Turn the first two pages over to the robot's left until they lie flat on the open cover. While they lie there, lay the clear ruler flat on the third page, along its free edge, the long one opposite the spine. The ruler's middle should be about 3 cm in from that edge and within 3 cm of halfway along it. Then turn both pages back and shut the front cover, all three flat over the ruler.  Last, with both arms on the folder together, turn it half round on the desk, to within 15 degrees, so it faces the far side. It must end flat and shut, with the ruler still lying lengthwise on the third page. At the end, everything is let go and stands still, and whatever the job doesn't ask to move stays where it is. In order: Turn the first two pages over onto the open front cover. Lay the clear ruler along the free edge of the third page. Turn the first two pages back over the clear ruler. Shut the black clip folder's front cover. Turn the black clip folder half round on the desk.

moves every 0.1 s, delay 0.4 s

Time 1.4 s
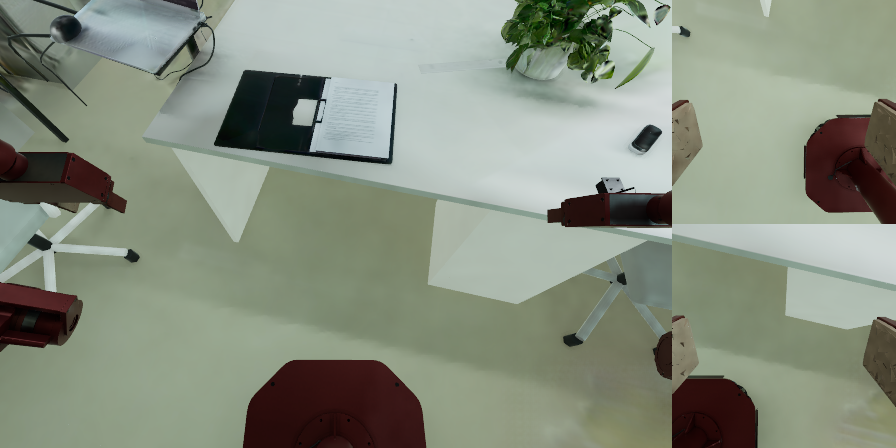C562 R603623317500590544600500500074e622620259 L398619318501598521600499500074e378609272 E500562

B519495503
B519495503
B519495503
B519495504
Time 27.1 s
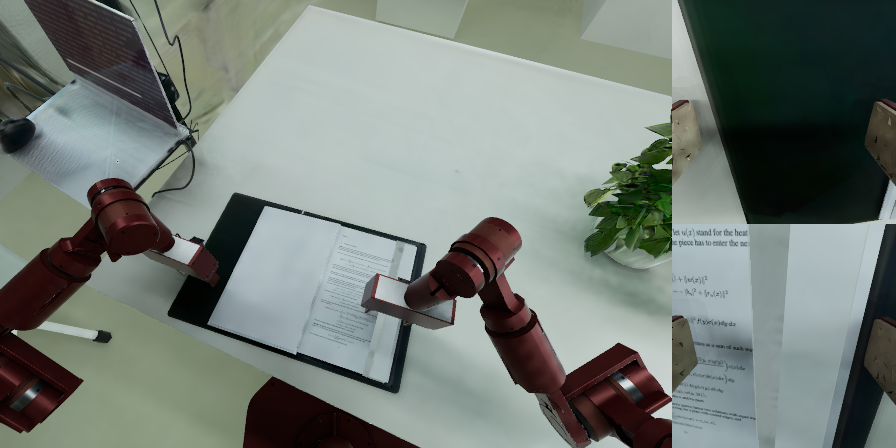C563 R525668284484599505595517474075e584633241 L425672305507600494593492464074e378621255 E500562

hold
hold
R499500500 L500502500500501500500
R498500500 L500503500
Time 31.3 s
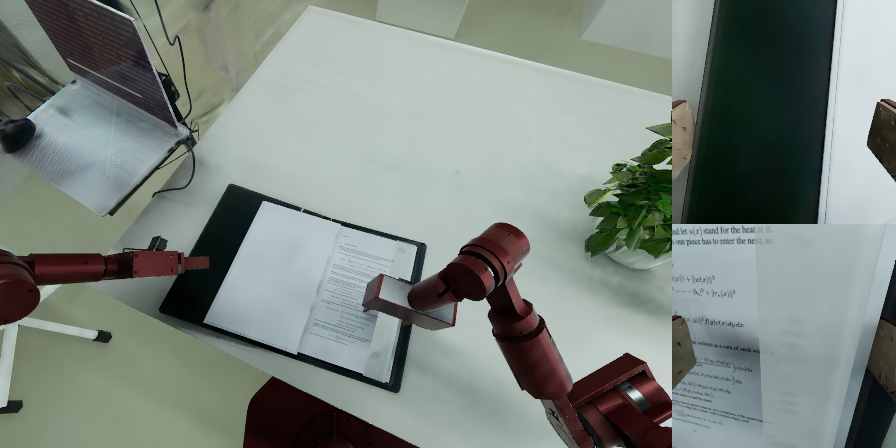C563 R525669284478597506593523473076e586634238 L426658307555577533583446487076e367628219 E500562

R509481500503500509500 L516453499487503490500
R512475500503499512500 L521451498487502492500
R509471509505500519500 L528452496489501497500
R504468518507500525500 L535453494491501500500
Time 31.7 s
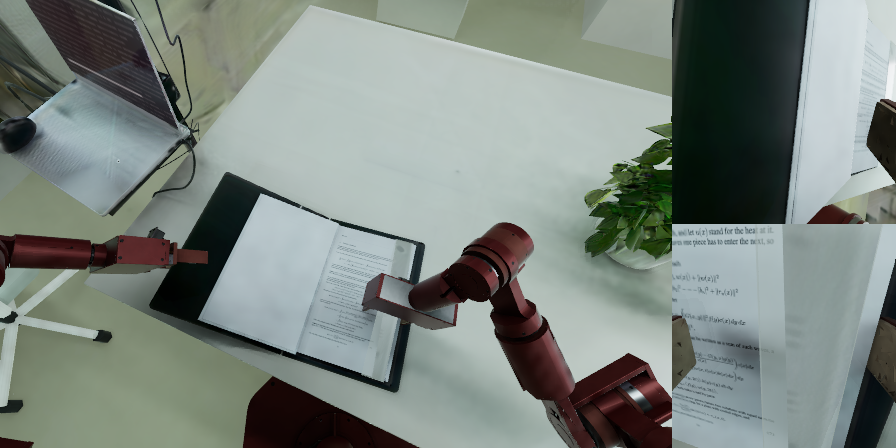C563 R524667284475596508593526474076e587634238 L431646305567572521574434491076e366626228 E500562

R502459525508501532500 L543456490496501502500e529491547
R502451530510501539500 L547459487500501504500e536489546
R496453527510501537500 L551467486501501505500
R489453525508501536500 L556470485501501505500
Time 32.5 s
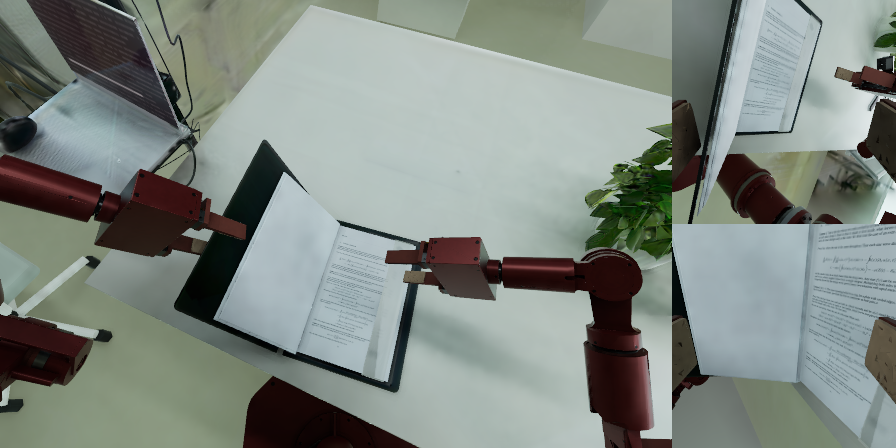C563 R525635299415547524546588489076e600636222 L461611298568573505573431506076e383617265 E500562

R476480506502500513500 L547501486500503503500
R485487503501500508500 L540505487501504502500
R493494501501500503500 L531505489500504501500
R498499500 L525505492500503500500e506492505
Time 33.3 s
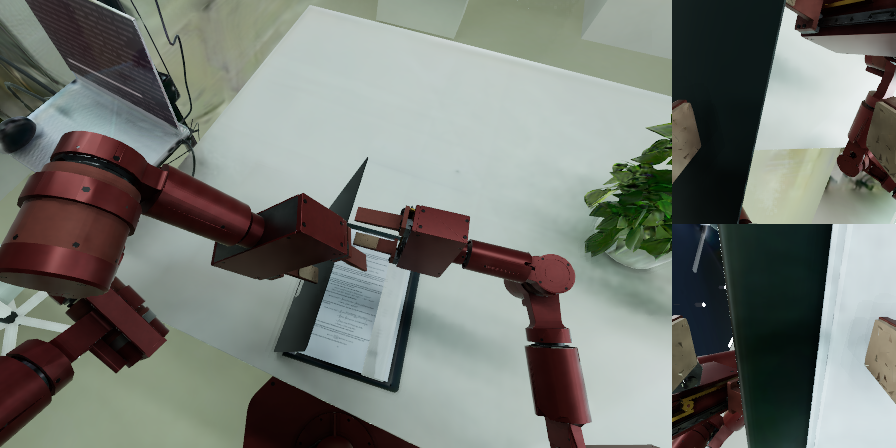C563 R507615306404502527502600500075e583635219 L501607286561579501579439501076e416608277 E500562

R527522493497500489500e518501496 L477493518503500502500e479489512
R527526492497500489500 L486498525506503504500e483484514
R526532493497500487500 L497505533509506507500
R525536493496500486500 L505510538511508509500
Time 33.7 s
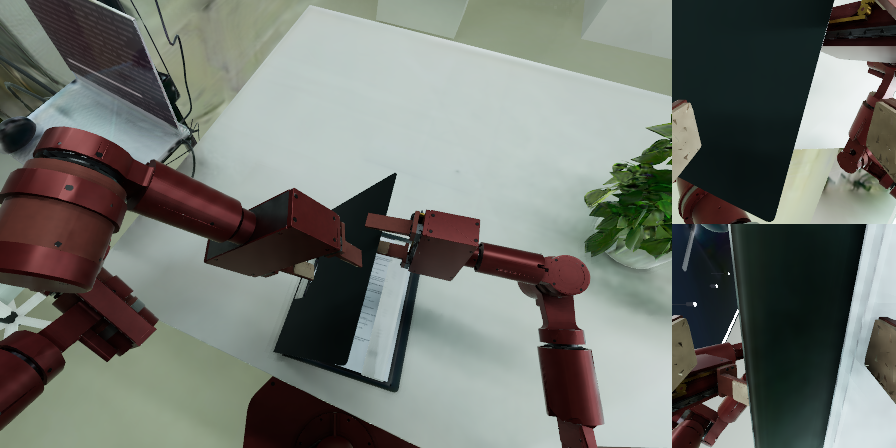C563 R511617305404506526506600499075e587636219 L499606287562578502578438502075e412606280 E500562

R522537494497500489500 L510514550514512512500
R519539494498500492500 L513517561518516515500
R515538495498500494500 L514518565519516516500
R511535496498500496500 L514518565519516516500
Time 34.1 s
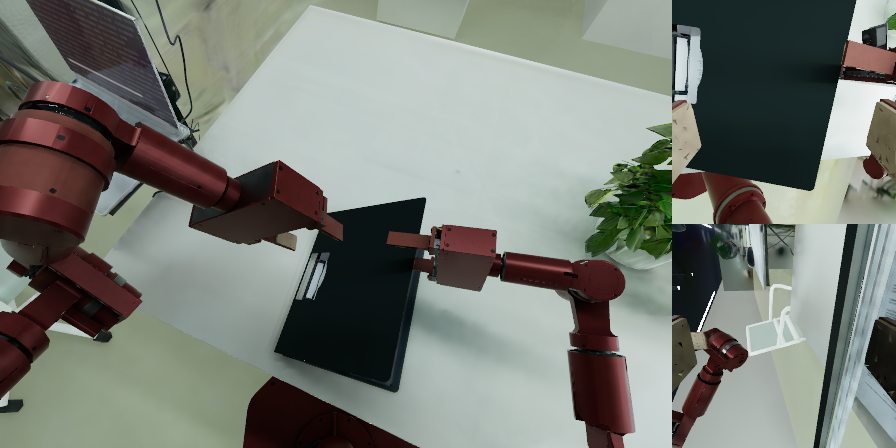C563 R524630302407527525526596493075e596636217 L493606299556583507583445491075e406599286 E500562

R507530498498500497500 L513520559518514514500
R505526498499500497500 L512523552516512513500
R504522498 L509533540512510510500e515490501
R504519498 L507541529508507507500e510500497
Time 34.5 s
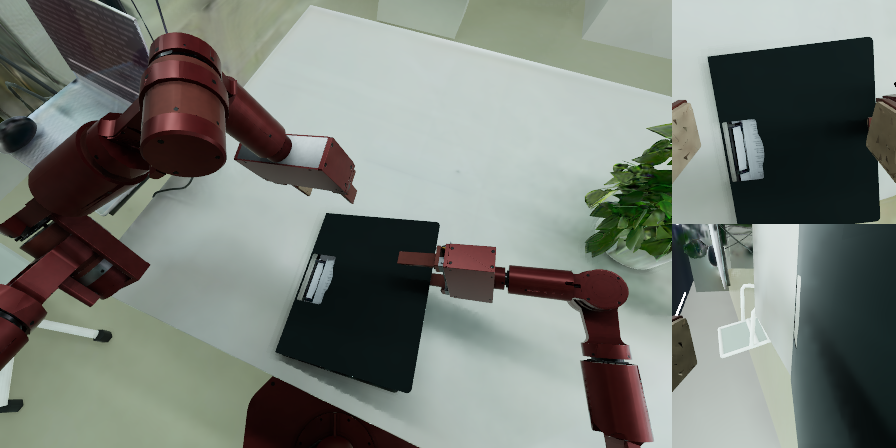C563 R531645300411538524537593491075e602636214 L498614325539590518586471459075e411587292 E500562

R512513496 L503546517505504504500
R519508495 L502547506502502501500
R526506493 L501546501
R530505491 L500544500
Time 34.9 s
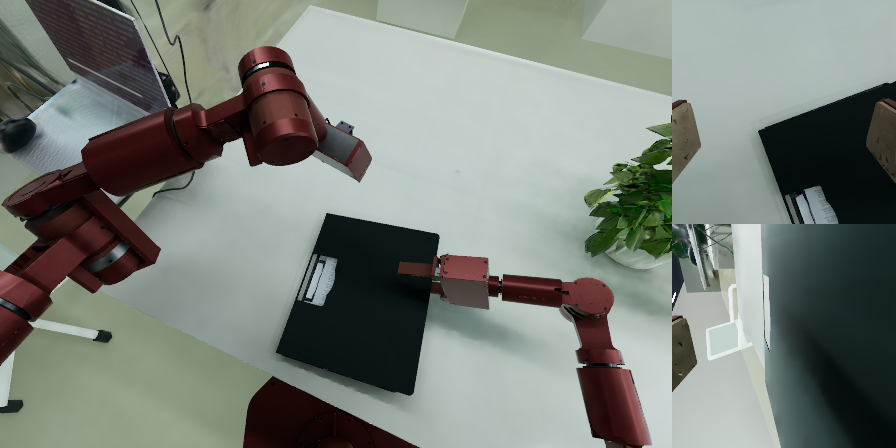C563 R534656299412541524540591490075e603636211 L502626345528591532580496440075e419580294 E500562

R529499491e511497491 L500530499
R527494492e511497493 L500519499
R516496495 L500509500e500498501
R505499498 L500503500e499495503
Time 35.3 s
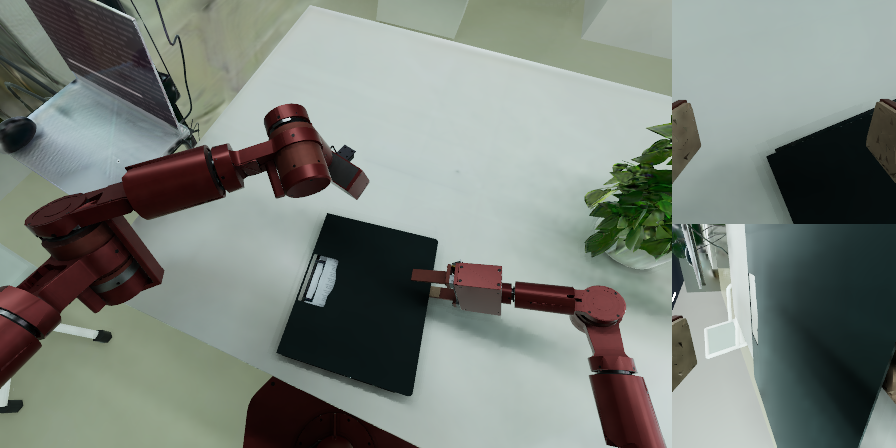C563 R540659298412541524540591490075e606635209 L503643348527590534578500438075e421586291 E500562

hold
hold
hold
R497499494501496497460 L499501500500500500460
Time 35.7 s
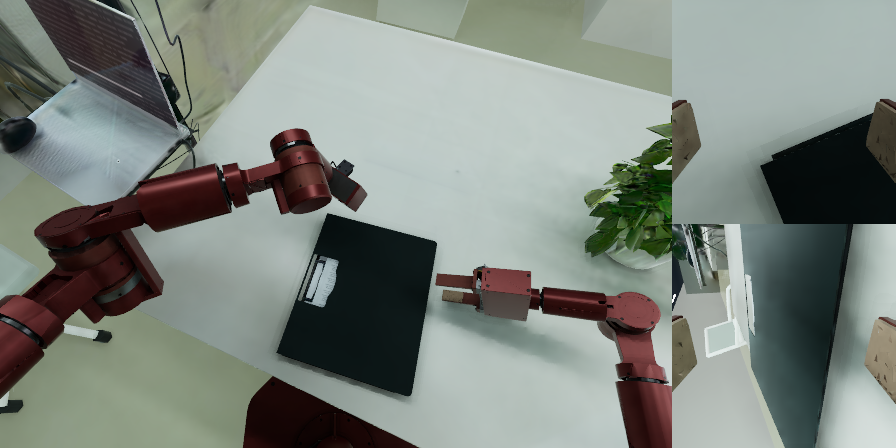C563 R551658295412541524540591490075e611634206 L503653348527590533578500438075e421590289 E500562

R493498489502492495460 L500501500500500500460
R486494475506483488460 L500503500500500500460
R481490464509475482461 L500505500500500500461
R477494456511468478480 L500508500500500500479
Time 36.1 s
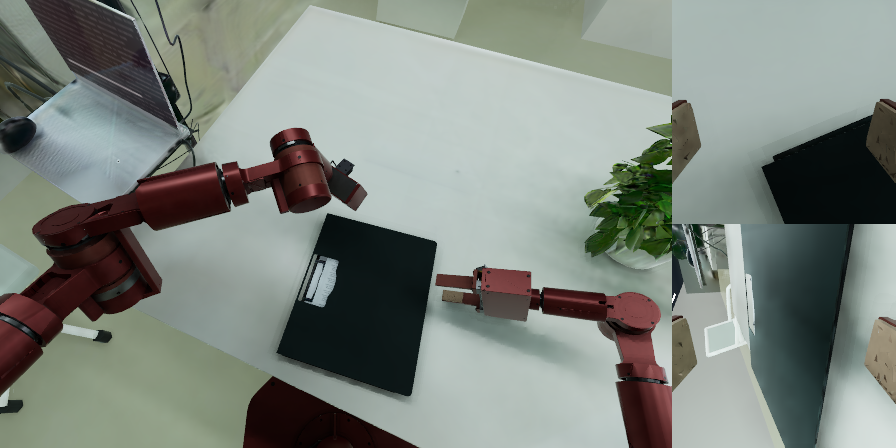C563 R551658294412542523541591490063e612634207 L503653348527590533578500438063e421589289 E500562

R474499452512465475500 L500510500
R475505454511466475500 L501512500e500498501
R477510458511467477500 L501513500e499498501
R478512460511468478500 L500510500
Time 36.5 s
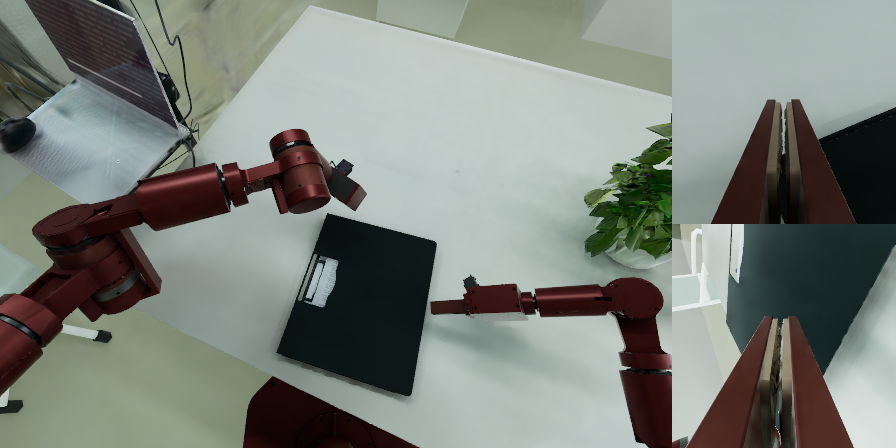C563 R544655281418558503557581513000e615634213 L503654348527590534578500438000e421589289 E500562

R477511460511469479500 L500510500
R478511462511470479500 L501509500501500500500
R479510465510472481500 L500507499
R485506476506481488500 L500504499
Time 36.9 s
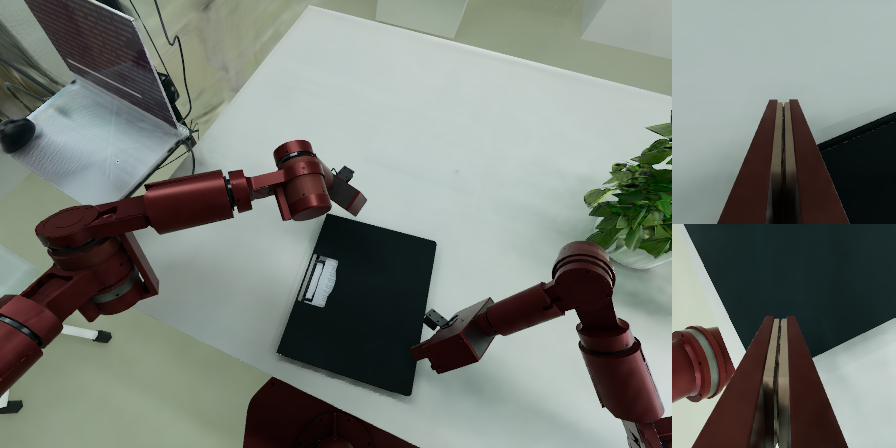C563 R535658264445581481565556551000e612635229 L504658348527590533578500438000e421589289 E500562

R490503485504488492500 L500503500
R496502493502495496500
R499500498 Le498496503
Le498496503
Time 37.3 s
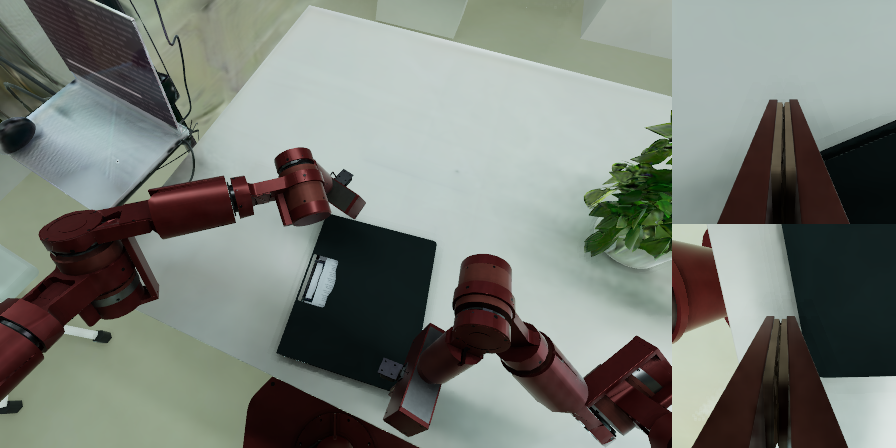C563 R525663246485596479545526585000e592634243 L503662348527590534579500438000e421591288 E500562

hold
hold
hold
hold
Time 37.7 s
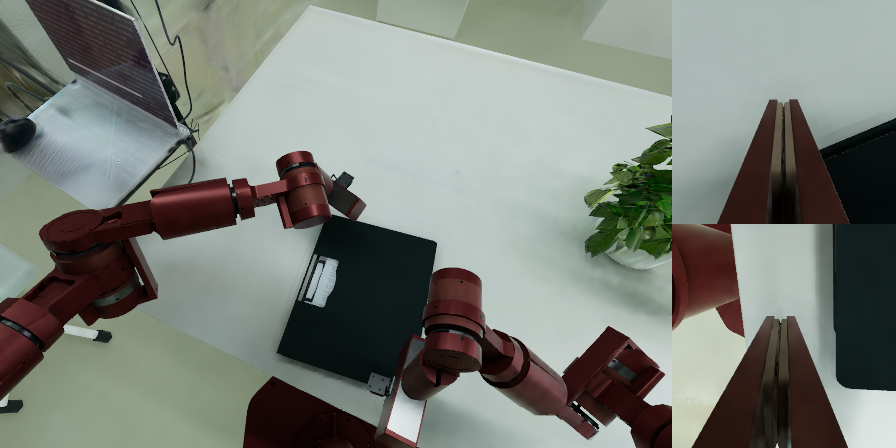C563 R524663243491598480539522589000e587633244 L504663348527590534578500438000e422591288 E500562

R500509500 L500508500
R499517500 L500517500
R500518501 L500518499
R501516502 L500517497
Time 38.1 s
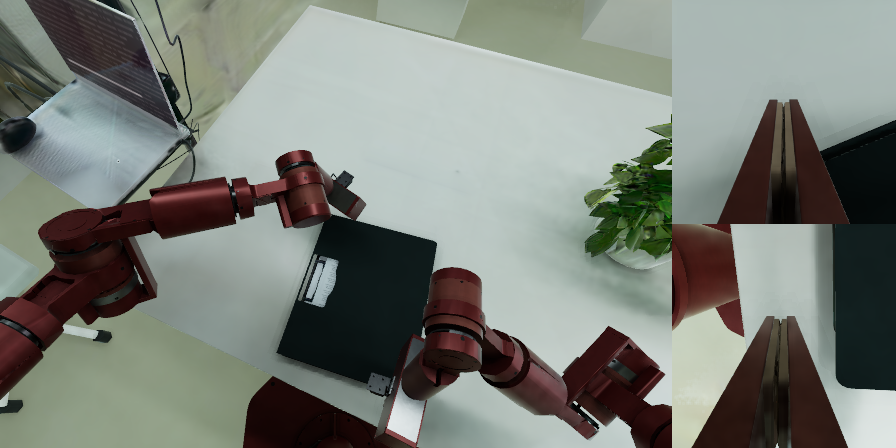C563 R524663243491598480539522589000e587633244 L504663348527590534578500438000e422591288 E500562

R502509505 L499509495
R502503507 L498503492
R506500506 L495500493499500500500
R509500506501501499500 L490501494498499501500
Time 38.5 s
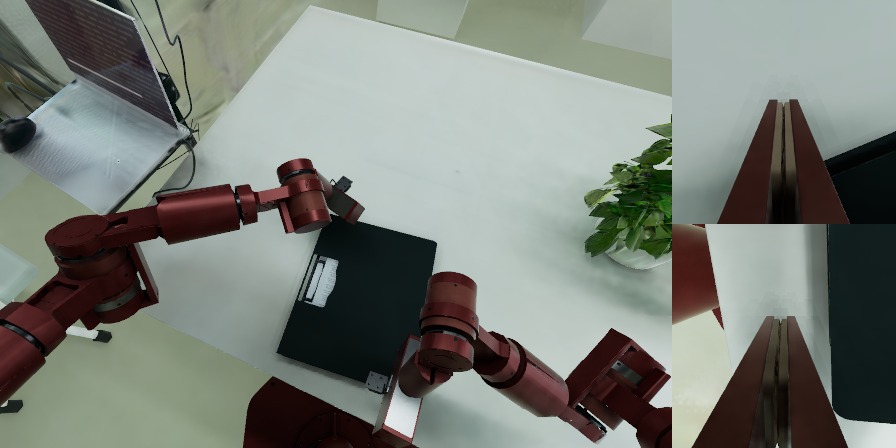C563 R524669244491598481540521589000e589634243 L503668348527590534579500438000e422592287 E500562

R516500507502504497500 L482501493496498504500e490493507
R523500507502507496500 L476501491494498505500e489491508
R533500513503511494500 L467501485491497507500
R539501519505514492500 L460502478489497508500
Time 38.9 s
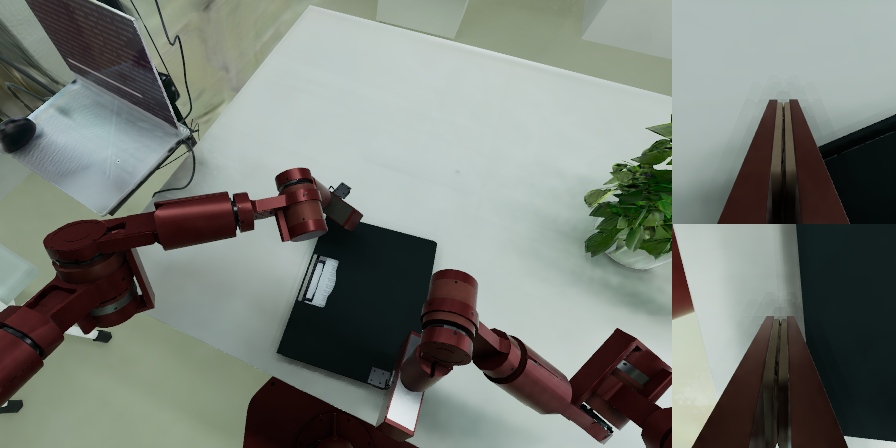C563 R525671245492598480540521589000e591634243 L503670346527590534578500438000e421594286 E500562

R541501528505517493500 L459501470489497508500
R542501534505520494500 L458502463489497508500
R538501541505521495500 L463502458490499507500
R533500545505521497500 L467502454491500506500
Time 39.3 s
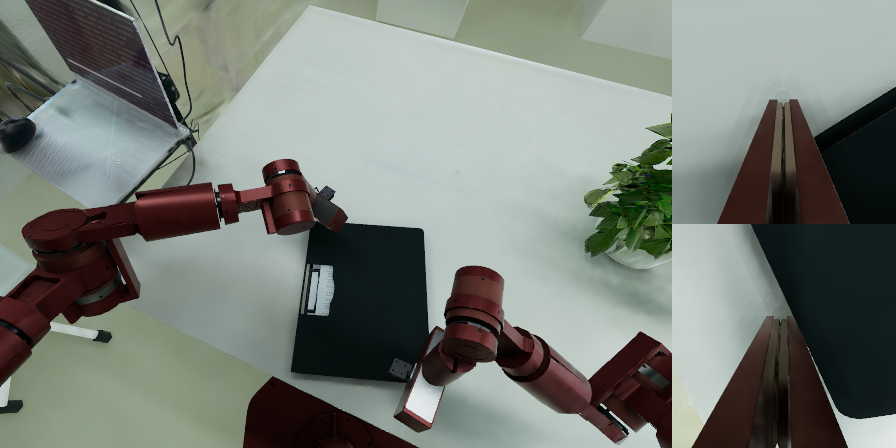C563 R535671249496599484550516585000e597634243 L492670342519594527581501441000e415592289 E500562

R527500548505519499500 L474501451492502505500
R523500548505516500500 L480501449494503504500e481517488
R516500551504513500500 L486501448495505503500e484520486
R511500553503511501500 L490502446496506501500
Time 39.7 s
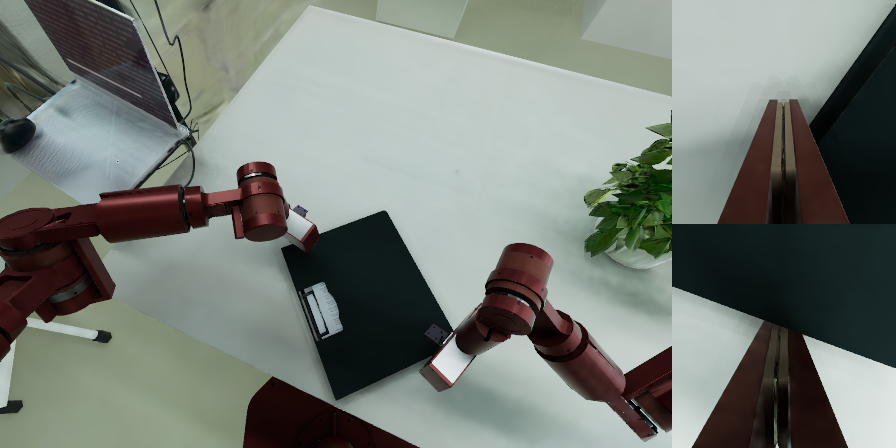C563 R553671265502600492575504566000e608632244 L474671324506599511582501443000e404593289 E500562

R504500554502508501500 L496501448496508500500
R498500552502506500500 L499501450496510500500
R488498553503504501500 L507500448496512499500
R483499552502501502500 L513501448495514498500
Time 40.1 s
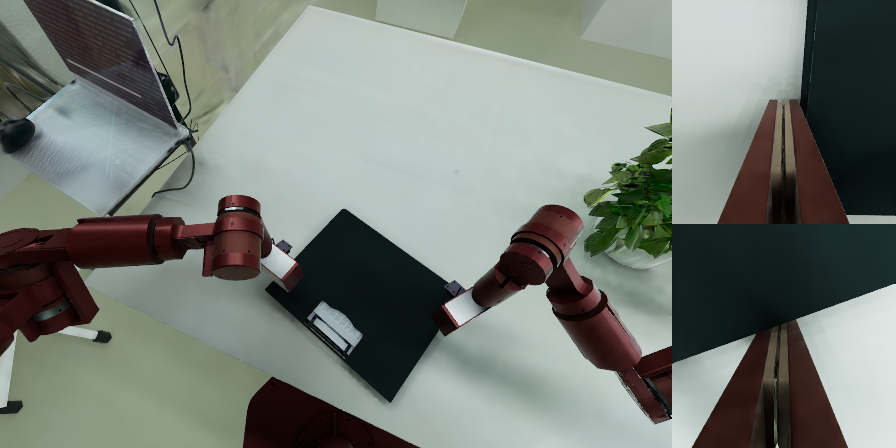C563 R562672286501600498588500547000e613629250 L466671302501600502579500438000e396599285 E500562

R476498549503499502500 L521500450493515497500
R471498545505498502500e466489521 L526500453492515496500e522514490
R465498541506497503500e464491515 L533500457492515495500e527513489
R462498537506497503500 L538500460492514494500
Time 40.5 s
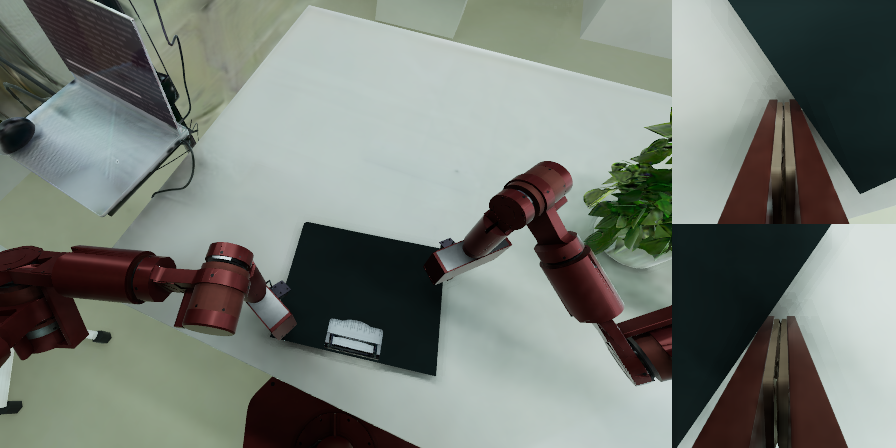C563 R561672306500600501592499539000e609625260 L466671283501600497570497429000e394603281 E500562

R459498533507495504500 L541499465492512493500
R457498529508494504500 L543499469493511493500
R455498524508494504500e468495501 L546499475494509492500
R452498519508493505500e467497497 L548499480494507492500
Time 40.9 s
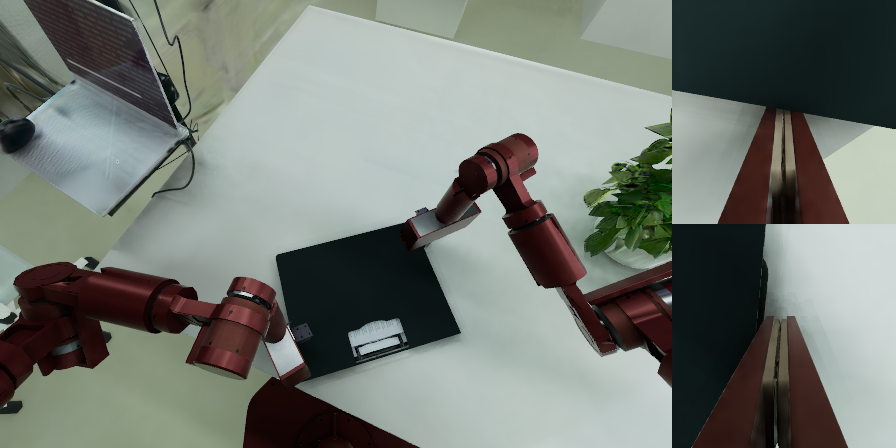C563 R548671327497600508591500542000e595620270 L479671261505598484549483415000e405608277 E500562

R453499512508493506500 L546499487496504493500
R456499508507494505500 L545498493498502493500
R465500503505495503500 L535499497499501494500
R470499500504495503500 L528500500499500495500
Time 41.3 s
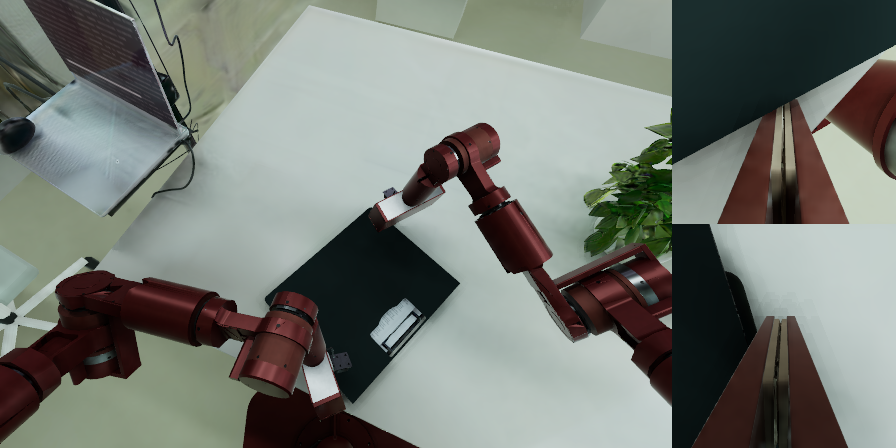C563 R532670339491598519587499549000e585616274 L495671251512596474534471411000e416609275 E500562

R481500499503497502500e486501493 L519500501
R489500499e488502493 L511500501500499499500
R495501502 L504500497
R500500507 L499500492
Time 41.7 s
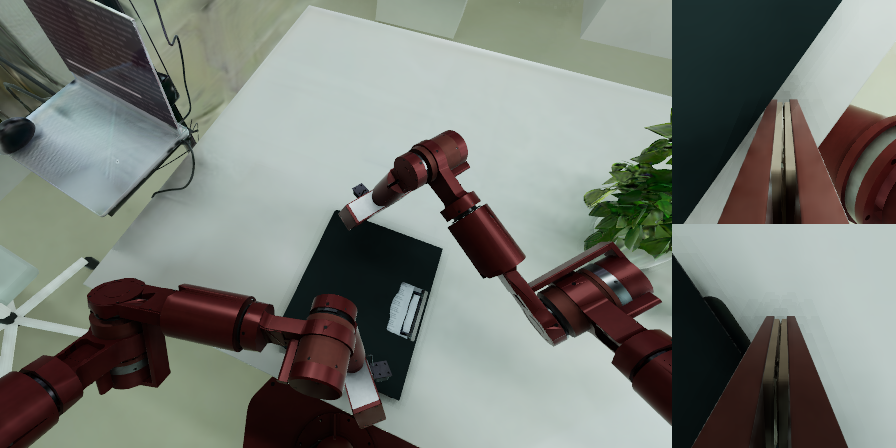C563 R513670343481594528582500557000e575615272 L515670247521593469527464411000e428609272 E500562

R501491508 L498492492499500500500
R501483506 L499484494498500500500
R500476504 L499477497497500500500
R500471501 L499472499496500500500
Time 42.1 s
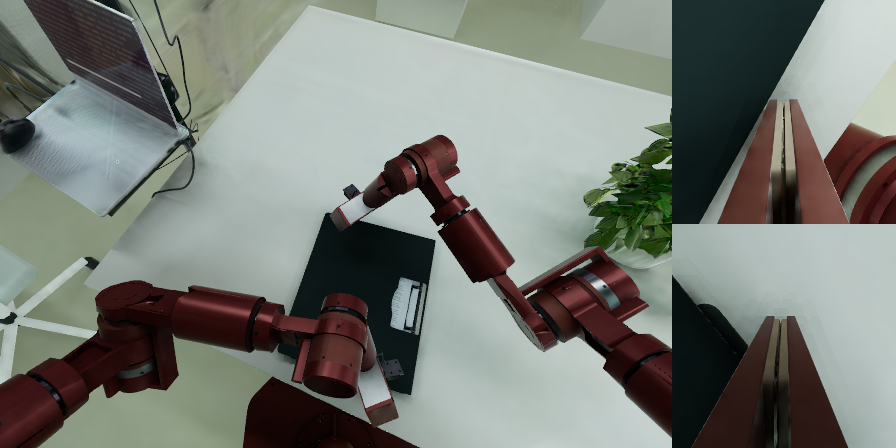C563 R509670343480593529581499559000e571615271 L519670247523592469527463411000e431608271 E500562

R500475500e493496501 L500476499
R500481500e492497499 L500481500498500500500e501488511
R499490500 L500490500e500491509
R499498500 L500498501
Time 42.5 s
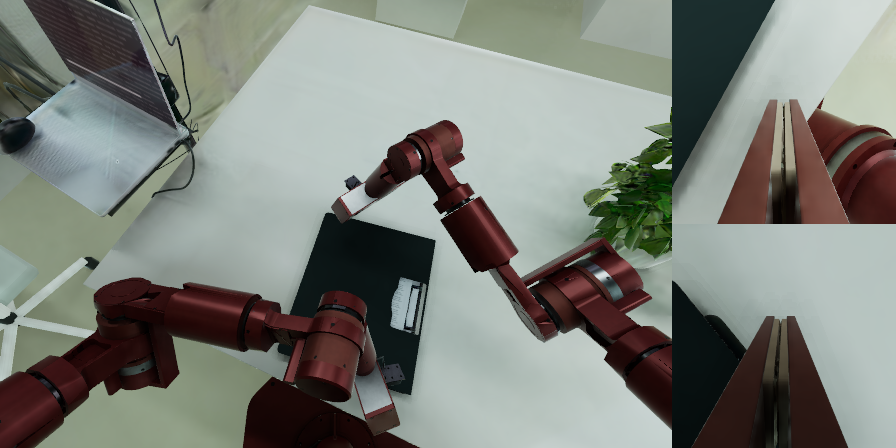C563 R509663345480594528581500559000e571613273 L519663245523591466527460412000e431607273 E500562

hold
hold
R505499498500499500540 L494499501501500500540
R510498496500499500540 L489498503501500500540
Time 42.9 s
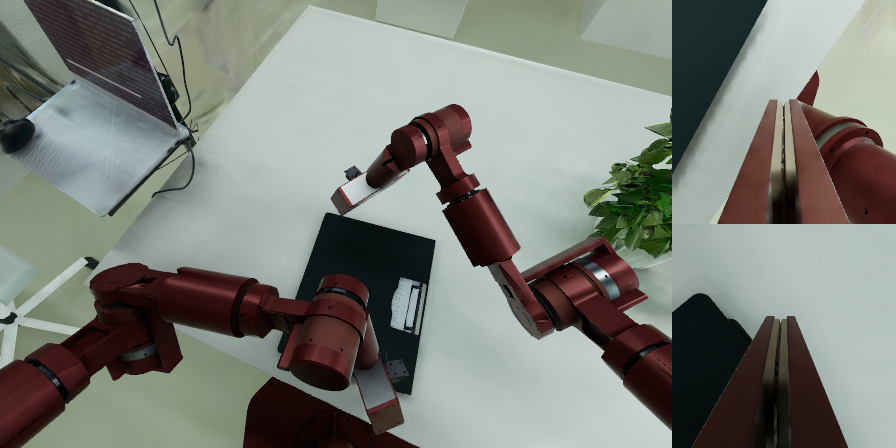C563 R509657345479594528581500558000e569611274 L519656245524590464527458413000e431603276 E500562

R523496491500500500540 L476496508502500500540
R533494485500500500534 L466494511503500500534
R544493481500501500518 L454493516504500500519
R551491478e528521481 L446491518505500501500
R554491476e529519480 L444490519505500501500
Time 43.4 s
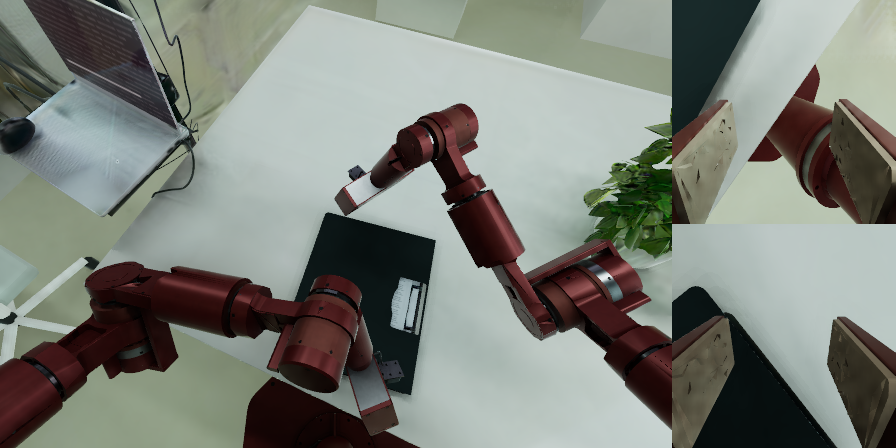C563 R511656345479593529581500559041e570612274 L517656245524590464526458413041e429604276 E500562

R553492476 L445490519505500500500
R546493480 L451492516504499500500
R539494483 L458493513503499500500
R526496488 L472496509e476506492
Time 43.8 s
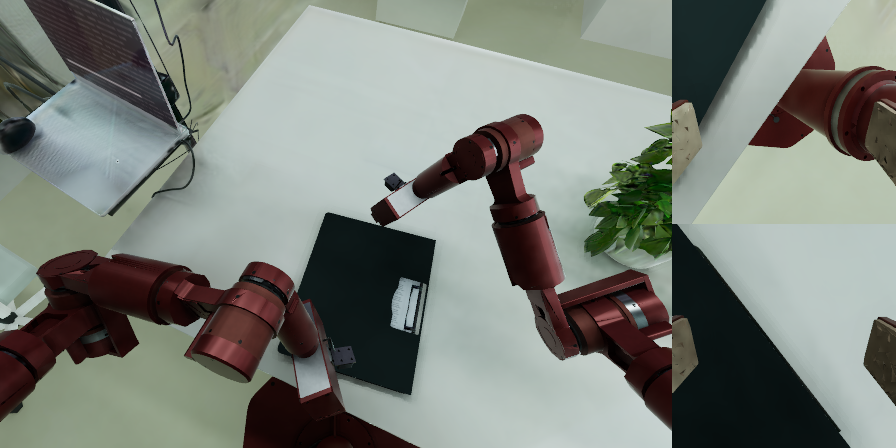C563 R531651336479593529581500559074e583620267 L495652251523592470526464410074e410604281 E500562

R517498493 L483498506502500500500e488509491
R507499497 L493499501
R502500499 L498500500
hold
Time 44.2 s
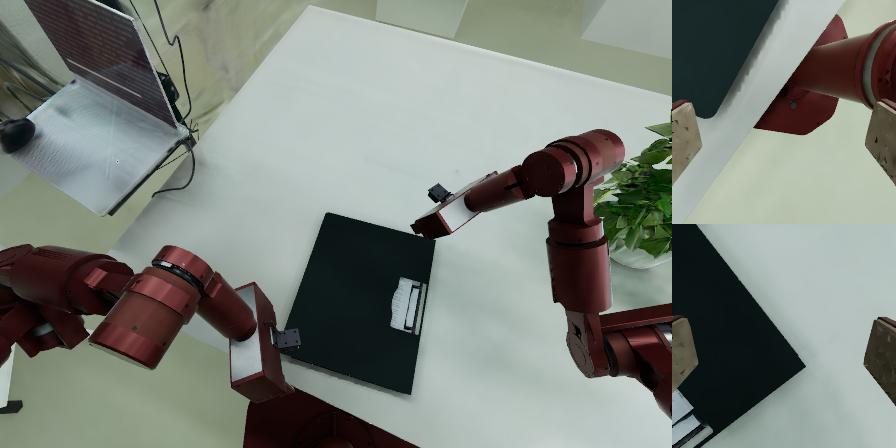C563 R549648328479593529581500558074e595625262 L477648258524594475527469409074e393603281 E500562

hold
hold
hold
hold
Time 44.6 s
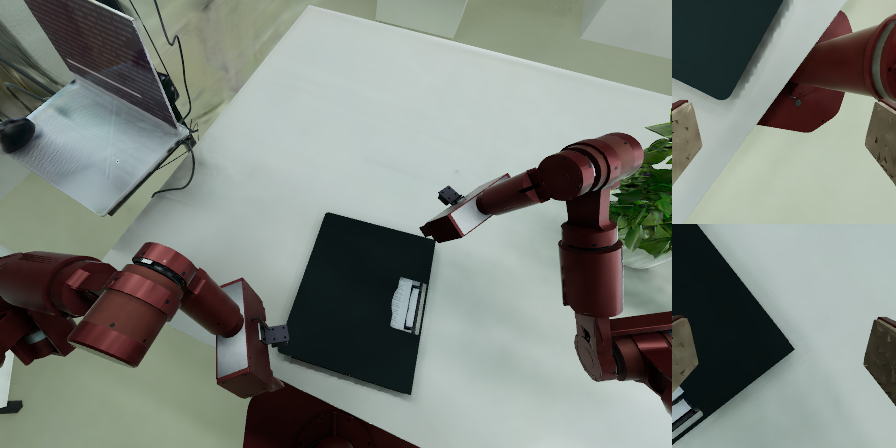C563 R552647327479593529581500558074e597625261 L474648259524594477527471408074e390605279 E500562

hold
hold
hold
hold
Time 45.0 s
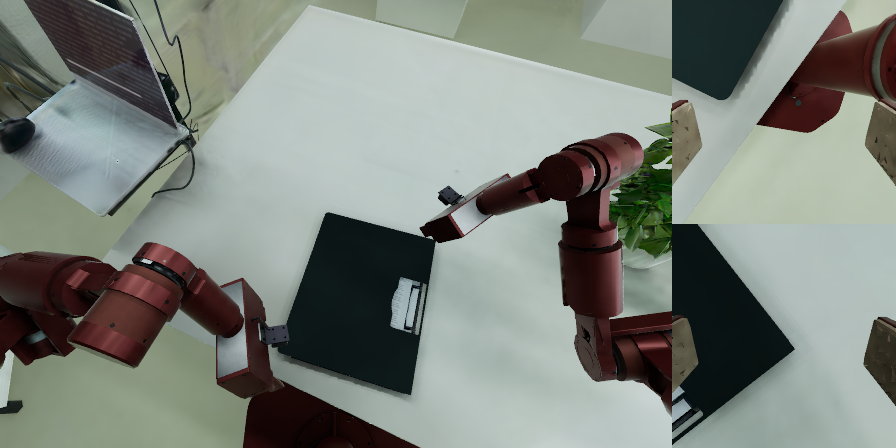C563 R552647327479593529581500558074e597625261 L474648259524594477527471408074e390605279 E500562

hold
hold
hold
hold
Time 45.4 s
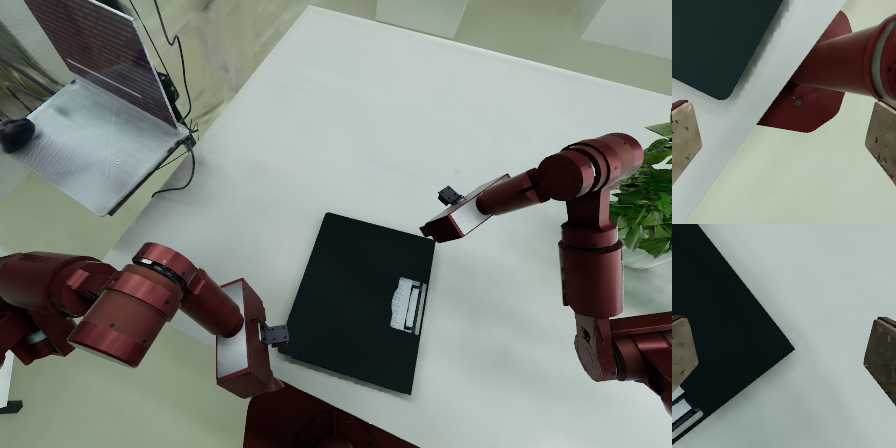C563 R552647327479593529581500558074e597625261 L474648259524594477527471408074e390605279 E500562

done
